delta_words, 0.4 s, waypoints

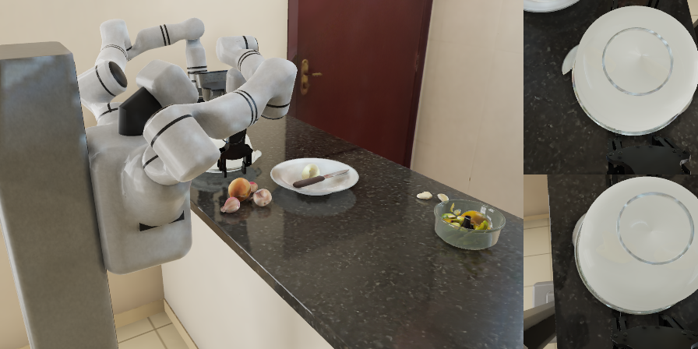R -73 493 1175, -7 98 17, 91 0 42, 50. L -169 491 1372, 8 98 -16, -89 0 -45, 49. Camera 523, 0 40 92, 100 0 0

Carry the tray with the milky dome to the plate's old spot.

R right 3 up 37 near 1 tipaway 1 tipleft 1 close 2 L right 10 up 35 near 17 tipnear 1 tipright 1 close 1
